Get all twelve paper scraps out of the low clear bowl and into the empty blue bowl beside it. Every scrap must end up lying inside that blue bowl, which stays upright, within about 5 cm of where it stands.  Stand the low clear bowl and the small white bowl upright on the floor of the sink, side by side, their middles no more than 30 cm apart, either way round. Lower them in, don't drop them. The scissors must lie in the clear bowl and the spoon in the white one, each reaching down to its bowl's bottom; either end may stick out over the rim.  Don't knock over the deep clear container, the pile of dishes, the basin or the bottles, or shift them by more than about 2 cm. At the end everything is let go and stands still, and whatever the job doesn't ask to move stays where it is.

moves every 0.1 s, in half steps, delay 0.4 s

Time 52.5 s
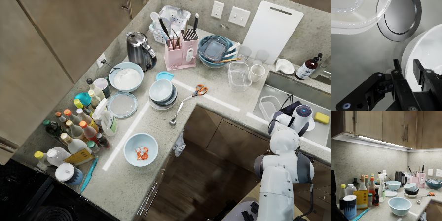C562 R720823392542589517583455533025e623722299

R487474495
R477448491
R470424489
R471390492
R475366490
R480336489
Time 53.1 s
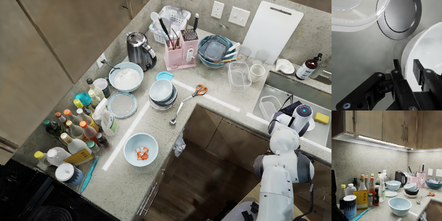C562 R720822392542589516583455533025e622720299

R483318486
R470312485499494506500
R458312487499490506500
R429336495497478505500
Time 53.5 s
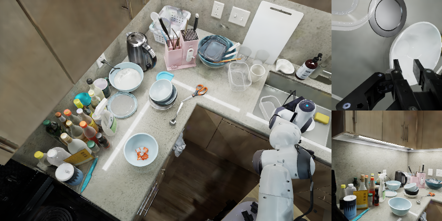C562 R719808392544588516583453531025e617709301

R405360502497468505500
R370400514496454507500
R344428521496442507500
R317462531497430505500
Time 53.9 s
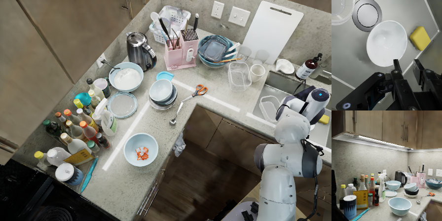C562 R718780393544588517582452532025e611692300

R303480540499422504500
R296492543502418502500
R298494543504416501500
R304492545504416501500
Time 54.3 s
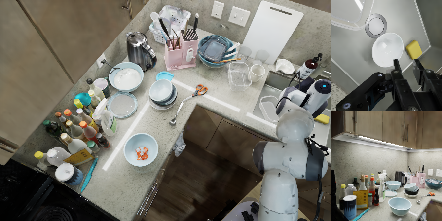C562 R702765397538589524575455549025e603676296

R308488544506416501500
R313484547506418501500
R319484548508418500500
R325484549508420500500
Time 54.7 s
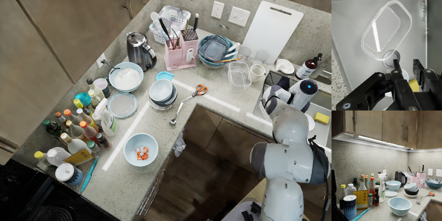C562 R672766405524591534551459575025e597667291

R325488549508420502500
R327494552508420502500
R328498556505422503500
R331506561505424503500
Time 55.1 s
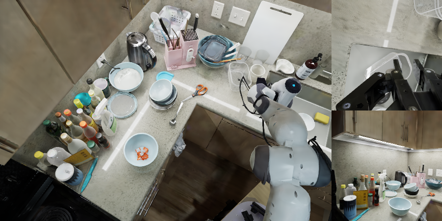C562 R645767412508592539521460589025e596662288

R336518566505426503500
R350534567505432503500
R364546568506440501500
R389550566506448501500
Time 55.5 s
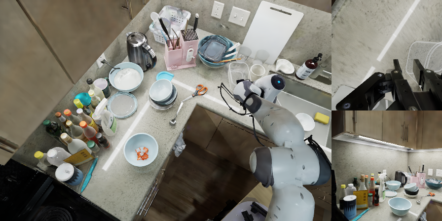C562 R615767418491591540485459590025e595662288

R404550563506456501500
R426544557506464501500
R441538555506472501500
R459528546506478499500
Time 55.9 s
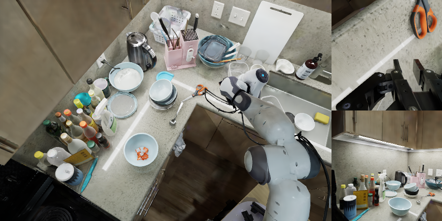C562 R585770424475591533453459578025e592669292

R472520541506484499500
R487512532506490499500
R498506526506494501500
R505502522504496501500
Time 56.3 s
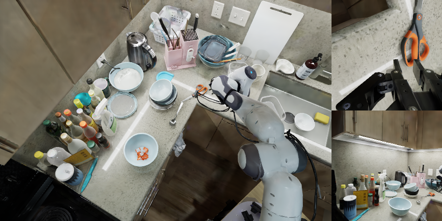C562 R572777429468591528440458568025e591678298

R508500520
R508500518
R509502516
R510504512
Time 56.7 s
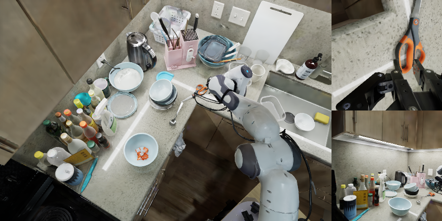C562 R568779431467591527437458565025e590683299

R508504508
R505502505
hold
hold
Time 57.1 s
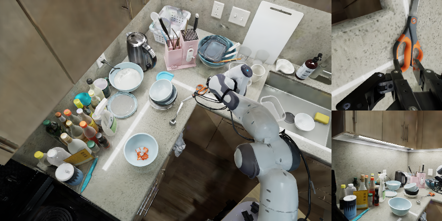C562 R568778432467590528437457564025e590684300

R496498499
R497498497
hold
hold
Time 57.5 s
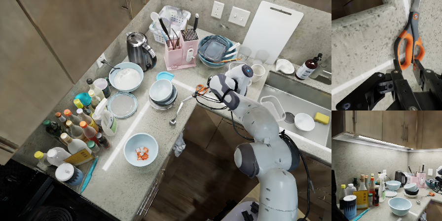C562 R570779433467590528436457564025e591686301

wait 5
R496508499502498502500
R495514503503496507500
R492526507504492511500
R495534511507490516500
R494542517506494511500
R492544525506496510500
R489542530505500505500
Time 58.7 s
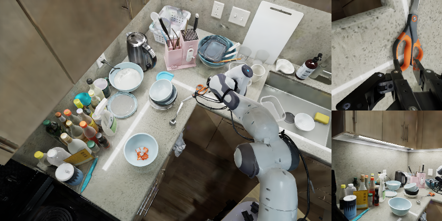C562 R568780433465590528436456563025e591687301

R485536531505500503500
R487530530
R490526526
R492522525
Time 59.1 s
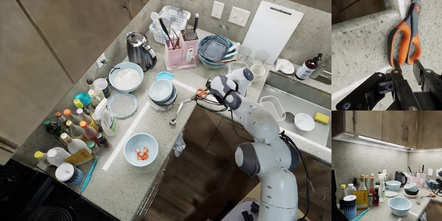C562 R567785433460588527436452560025e593690302

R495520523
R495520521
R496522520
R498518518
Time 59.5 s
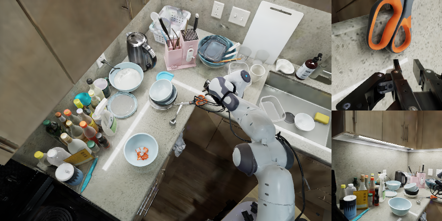C562 R565789434459587527436451560025e592696303

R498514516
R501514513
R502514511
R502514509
